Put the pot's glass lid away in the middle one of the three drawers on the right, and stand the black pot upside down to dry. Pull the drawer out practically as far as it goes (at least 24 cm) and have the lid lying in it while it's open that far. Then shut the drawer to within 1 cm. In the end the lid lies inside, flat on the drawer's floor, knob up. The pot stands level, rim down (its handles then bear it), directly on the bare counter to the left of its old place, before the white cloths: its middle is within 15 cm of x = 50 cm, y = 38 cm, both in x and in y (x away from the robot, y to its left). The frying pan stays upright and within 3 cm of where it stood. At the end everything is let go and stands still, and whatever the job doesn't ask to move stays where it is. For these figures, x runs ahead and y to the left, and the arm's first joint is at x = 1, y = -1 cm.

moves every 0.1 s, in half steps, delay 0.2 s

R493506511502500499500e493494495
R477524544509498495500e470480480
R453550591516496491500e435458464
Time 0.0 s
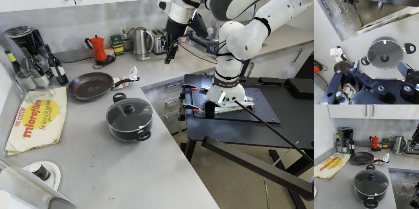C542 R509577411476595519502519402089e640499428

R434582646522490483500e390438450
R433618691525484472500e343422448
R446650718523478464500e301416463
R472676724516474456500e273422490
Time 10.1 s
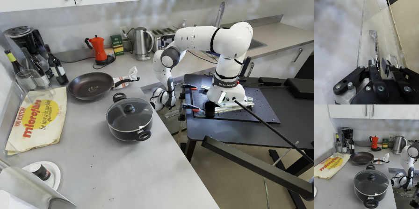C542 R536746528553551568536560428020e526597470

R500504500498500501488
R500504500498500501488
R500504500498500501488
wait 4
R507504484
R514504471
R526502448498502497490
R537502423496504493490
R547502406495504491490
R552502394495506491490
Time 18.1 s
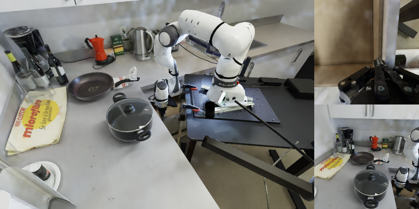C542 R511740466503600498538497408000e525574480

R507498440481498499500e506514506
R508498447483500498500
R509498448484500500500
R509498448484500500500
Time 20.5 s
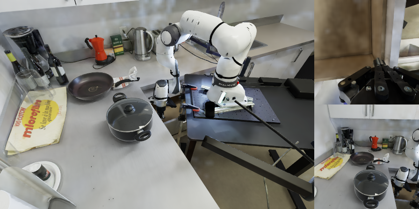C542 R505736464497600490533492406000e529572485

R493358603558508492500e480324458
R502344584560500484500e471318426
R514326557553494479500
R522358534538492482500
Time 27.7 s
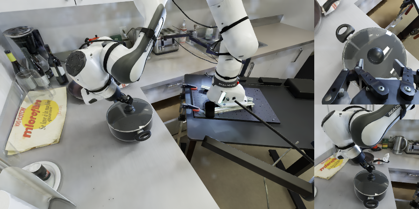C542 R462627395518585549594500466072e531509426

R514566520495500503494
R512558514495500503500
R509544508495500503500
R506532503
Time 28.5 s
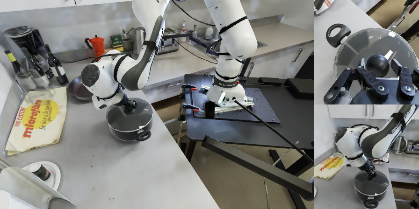C542 R465639401519585549594500465065e529511429

R502514492495498503460
R502512496497498502460
R502508499498500501460
R502504499498500501460
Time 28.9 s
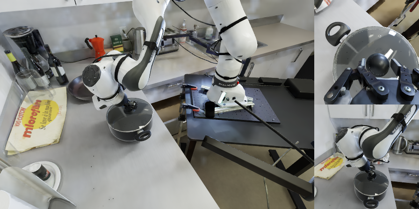C542 R465640400517586548594500466052e529511429

R501502497498500501460
R501502497498500501460
R501502497498500501460
hold
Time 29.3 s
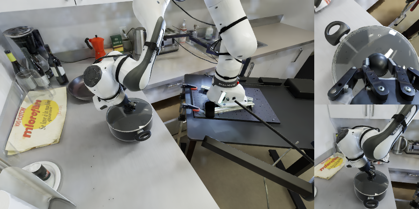C542 R465640400517586548594500466047e529511429

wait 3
R501488497
R501472497
R503452498
R506432499
R516402500
R526376501
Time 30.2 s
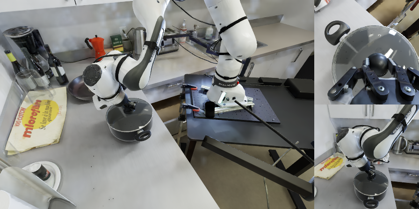C542 R465639400517587546594500465047e530510430

R544360521500500493490
R558352540499500487490
R564374567496502481490
R566400587494502478490
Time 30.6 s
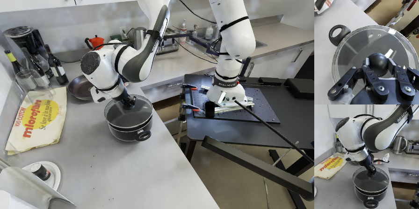C542 R467627399518588544593499464047e536504432

R566424591493502476490
R566442591489502474490
R566450587488502472490
R565450585487502473490
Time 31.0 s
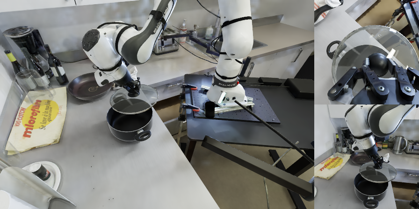C542 R474619412527588539591489461047e545497435

R549452557491500480490e548472495
R549454557491500480490
R553458560490500478490
R559460570488502475490
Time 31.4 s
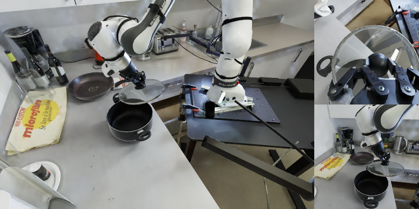C542 R480618424537587533589477460047e549494439

R547460554489502481490
R546466556488502479490
R551470556487502477490
R559474566485502474490
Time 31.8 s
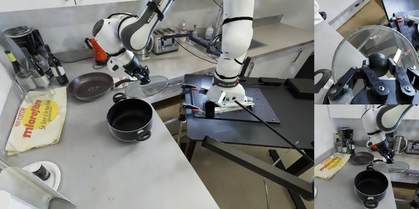C542 R486619434545585527585468459047e551493441

R546470547486502480490
R546476547486502480490
R547482549485502478490
R554488557483502475490
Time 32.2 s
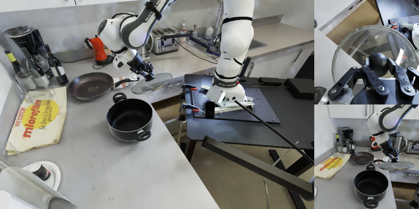C542 R492620444553582522581459458047e551493444

R542486541485502478490
R540492542484502479490
R542496545483502478490
R547500549482502476490
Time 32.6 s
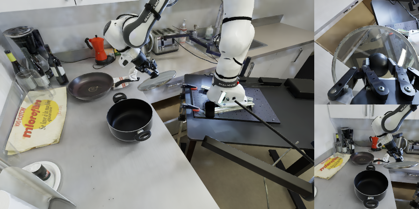C542 R498623453560578517577451459047e551494448

R536494539485502478490
R532494535486502480490
R525488532487500482490
R520484530488498484490
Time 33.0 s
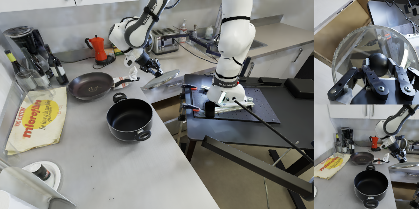C542 R505627460566575511571443460047e550496452

R515482530490498483490
R511478526491498484490
R508478521492496486490
R504476519491496489490
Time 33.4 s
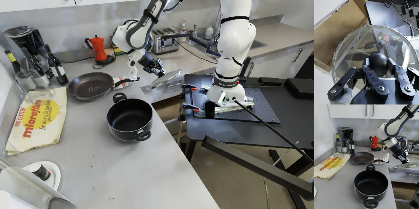C542 R509629464569572507568438460047e549498455

R504474519493496488490
R504474519493498488490
R504474519493498488490
R502474515493496488490
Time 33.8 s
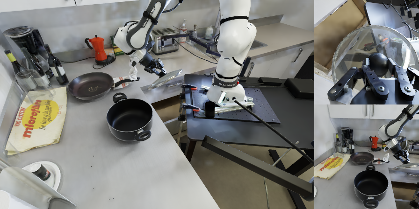C542 R510630466571570506567436461047e548499457

R499472510494496490490
R497470506494496490490
R496468505493496492490
R496466505495496491490
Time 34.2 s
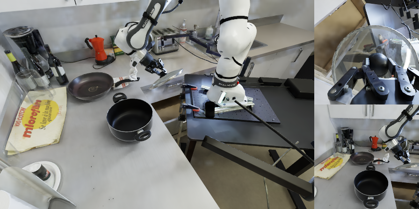C542 R511631468572569505566435461047e547500458

R496466505495496491490
R497470502496496493490
R499478498497498495490
R503488494
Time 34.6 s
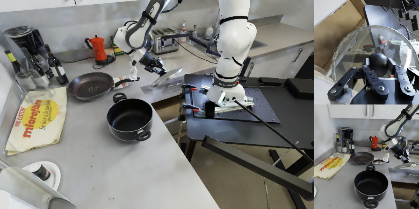C542 R510629469573568505565434463047e547500458

R504494491
R504498491
R502498492
R501500495
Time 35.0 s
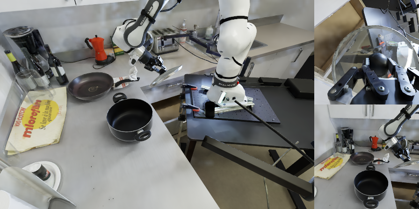C542 R510627469574567506564432464047e547500458

hold
hold
hold
hold
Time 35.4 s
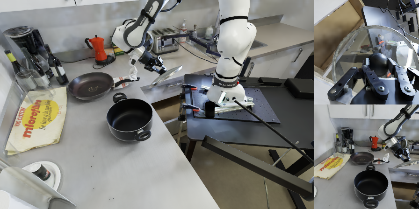C542 R510627468574567505564432464047e547500458

R504522514490490506490
R504544528480480514490
R505564541471472521490
R508578553468468525490
R512584560468466528490
R512588560468464528490
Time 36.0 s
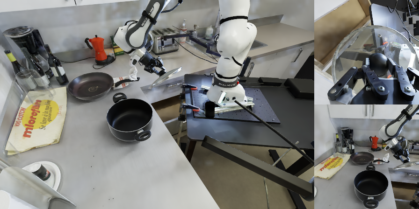C542 R510633471569572503571433480047e548500460

R509592555468462528490
R507596552466462529490
R504600546467464526490
R502602543468466525490
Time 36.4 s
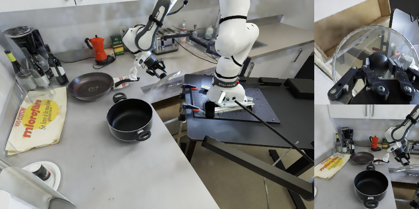C542 R511645480559581501581441503047e550501465

R498588533475472521490
R494590526480476521490
R491594524484478521490
R488602523487478521490
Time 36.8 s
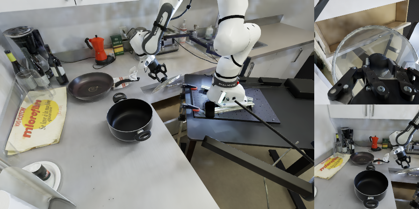C542 R513657486551586496584451522047e550506473

R488582516489482518490
R484586512496488516490
R478592510503492517490
R474602511507492519490
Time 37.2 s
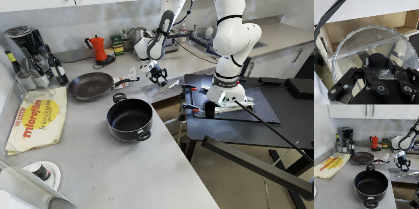C542 R513668489546589496585458530047e548512479

R477586504507496517490
R475590493514500517490
R472594488523506519490
R472592484525508520490
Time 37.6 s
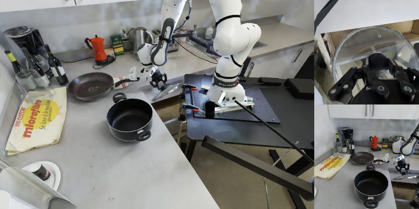C542 R512680491540592500587462531047e544519482

R480588473531510521490
R484584465537512525490
R489564460541512527490
R494546453542512529490
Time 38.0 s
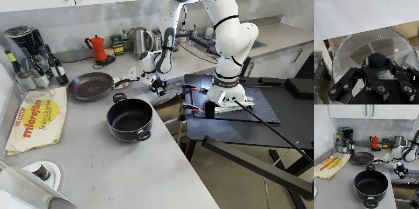C542 R510692491532594514592465520047e535526477

R495528452540508533490
R500518452536504535490
R506524458522500534490
R516530463508498530490
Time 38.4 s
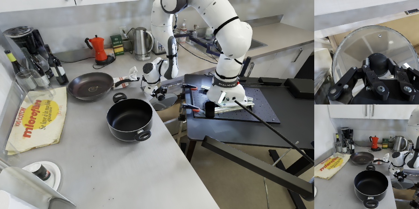C542 R507697488520591537596475509047e524530463

R524544470496494530490
R526546478491494524490
R529568483482490517490
R528588484476486511490
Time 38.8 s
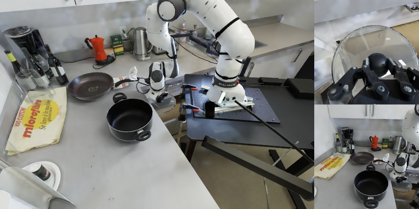C542 R506700486502589545599491513047e519534455

R527604482471482510490
R541612495473480502490
R553612504475478493490
R558606508479476487490
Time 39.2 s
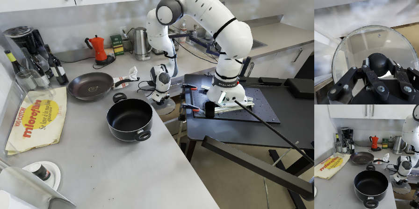C542 R506710488491591540597499524047e519542463

R553598516487478485490
R544588528497478483490
R538582543504480484490
R533562534504484486490
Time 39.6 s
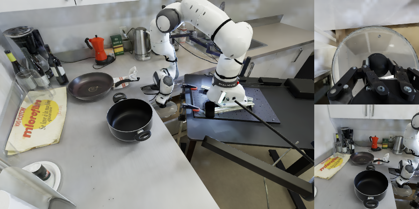C542 R512723493492593537594495534047e520553471

R531568526506490487490
R525576520512496489490
R522588522519498489490
R525576507513498490490
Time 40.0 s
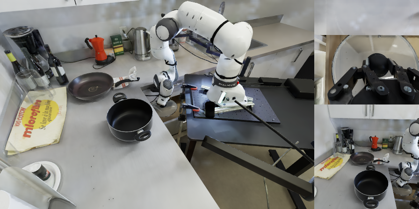C542 R511730504492589545592489538047e519563471

R527586503512502493490
R528594505511506496490
R527604515515510498490
R532590507508508498490
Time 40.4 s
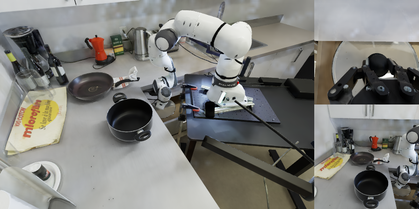C542 R509738510492583556592485535047e518574467

R536596495498510501490
R539596484491510505490
R539594484489512509490e545578539
R542576480488512507490e542560541
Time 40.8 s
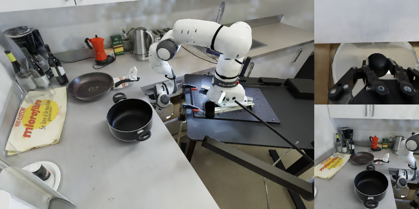C542 R508748513492578562594485531047e520584467

R544572472480512509490
R542564464475510510490
R540560461473510509490
R539558455472508507490
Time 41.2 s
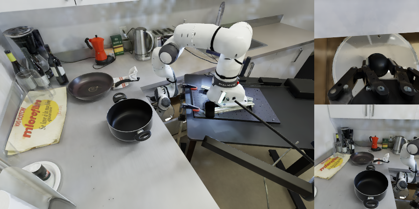C542 R509755515490579561596491527047e524591470

R539554452472508507490
R537552451474506503490e539530535
R539550452476506502490e537530532
R539550452477506500490
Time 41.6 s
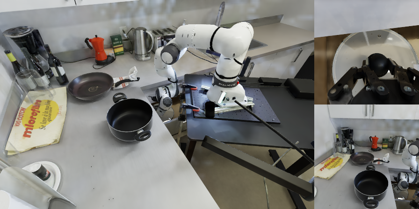C542 R509759515488581557597497525047e527594474

R539548452478504499490
R537544451480502498490
R534538450480500498490
R534534450480500498490
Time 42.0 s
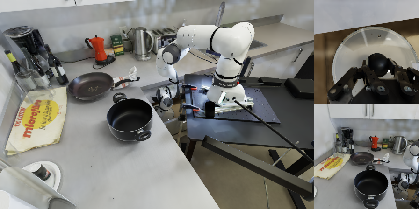C542 R510762515487582556597499523047e530596476

R535530452482500497490
R538528453482502497490
R538528453482502497490
R534524459485502497490
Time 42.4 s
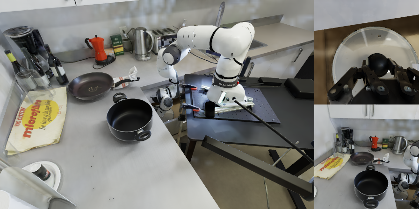C542 R510763514487583554597500524047e531598476

R523516473489502497490
R511508487495502499490
R500502493
R500500496
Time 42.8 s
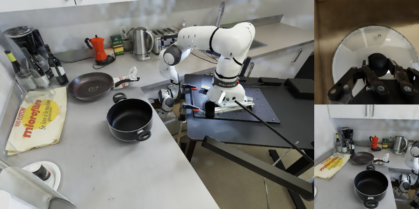C542 R514766509489586549597500523047e532599477

R500500496
R500500496498500501520
R500500496498500501520
R500500496498500501520
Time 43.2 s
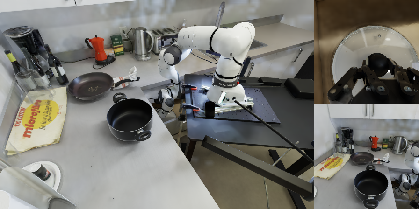C542 R514766509489586549597500523047e532599477

R499500498500500500513
hold
hold
hold
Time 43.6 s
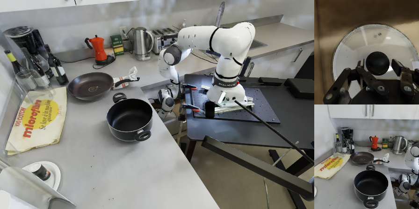C542 R514766508489587548597500523067e532598477

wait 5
R504474486
R506448471
R501414442491496496482
R491388417481492495482
R482366402472490491464
R482356393464490490475
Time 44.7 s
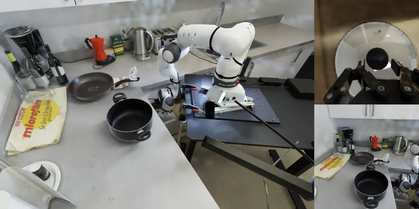C542 R514761502489589544597500523054e529591478

R493356384460490486464e475352512
R506364379457490486470
R524388385460492484473
R535412397463494484483
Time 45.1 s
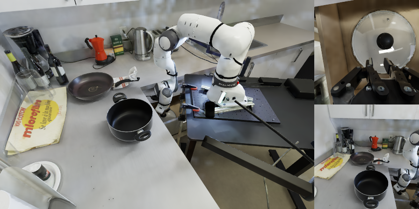C542 R509743485492597525596501527022e525576478

R543430406467496482494
R544446408469498483496
R543456411469498483500
R543460411471496482500
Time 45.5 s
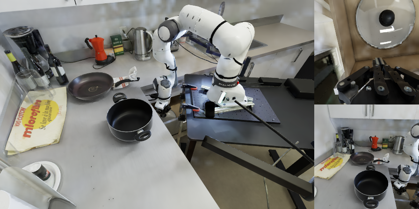C542 R514733470499600505596500528005e524567478

R531470438480496486500
R530484439481496488500
R533496433479496487500e486518476
R539504424476496486500
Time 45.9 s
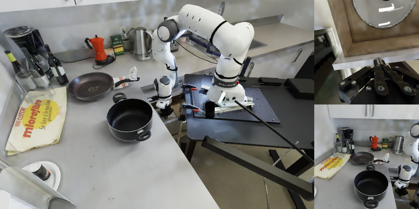C542 R518729458506599491596497529000e522566477

R533540444480496489500
R519572466483498494500
R508576486487498498500
R490566522502500503500
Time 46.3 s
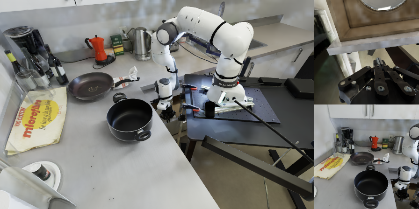C542 R523731449511597481595495529000e521570474

R475550553514502508500
R470532564519502510500
R464520578527502510500
R458516596535504512500
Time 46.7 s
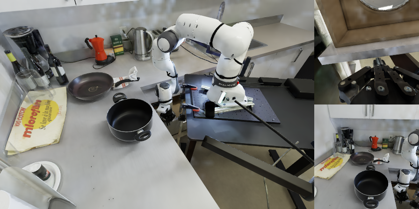C542 R522738452510598483596495528000e522578474

R454512608538506513500e511474524
R448506622543508514500
R448496629543508514500
R453492622540506514500
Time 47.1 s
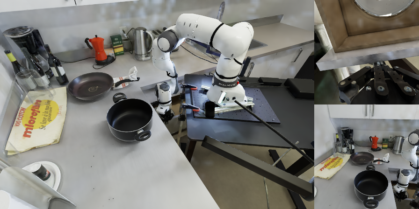C542 R518742460505600495597496526000e523577475

R457488622542506513500
R459488621544506512500
R466488610540506509500
R466486610543504510500
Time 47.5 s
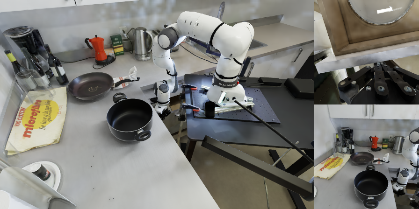C542 R511743474499599513597498523000e523575477

R467486611545500511500e496482498
R471486598540500509500e494486494
R471486602544496509500
R471486607547494510500
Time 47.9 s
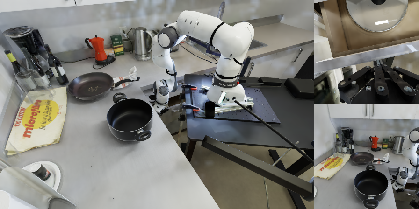C542 R507743487495595531598498522000e523574476

R474486591540494509500
R473488597544492509500
R472492599545492511500
R473496589540492509500
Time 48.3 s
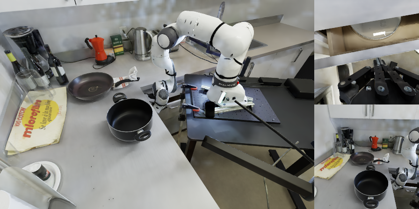C542 R504742499491588547597497523000e522575474

R472498588536494510500
R473500580530494508500
R476500574527496507500
R479500568523496508500
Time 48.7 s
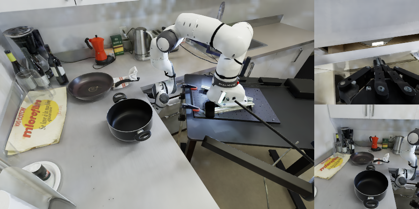C542 R501742508487579560597497526000e521577472

R483500558520498507500e504524500
R485500550517498506500
R487500545515498505500
R487500542512498505500
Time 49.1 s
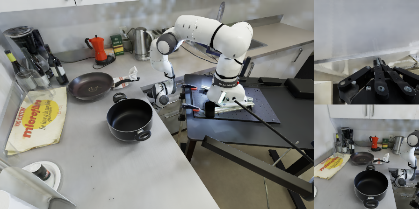C542 R499742514484574566596497527000e521579471

R485498546512498505500
R482498552514498504500
R482496552515498505500
R482494552514498504500
